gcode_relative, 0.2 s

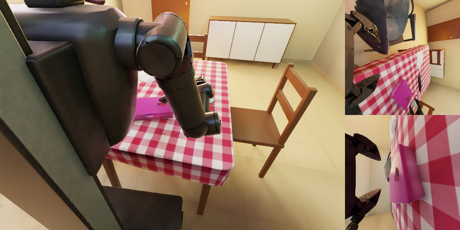R 459 -116 102, 16 89 -43, -98 18 0, 86. L 267 429 202, 74 -35 -57, -40 -91 4, 92. Camera -355 -292 631, 77 10 -63, 13 -99 0

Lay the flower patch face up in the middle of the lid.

T1 G91 G1 X-0.2 Y0.7 Z2.6 A-1.0 B-3.1 C1.5 S85.7
